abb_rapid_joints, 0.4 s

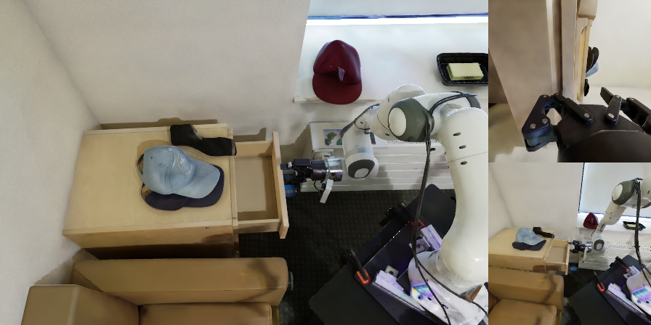R joints -28 74 7 -104 101 99 -90, 566 63 -50, 61 79 -4, 4 1 100, 89. Camera 189 547 1196, 35 -29 -89, -64 -77 0
MoveAbsJ [-27.9,74.0,6.9,-103.6,101.4,98.8,-90.1], vmax, fine, tool0;
g_MoveTo 88.7;

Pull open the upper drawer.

MoveAbsJ [-32.4,73.2,2.6,-106.4,95.4,92.4,-92.2], vmax, fine, tool0;
g_MoveTo 88.4;
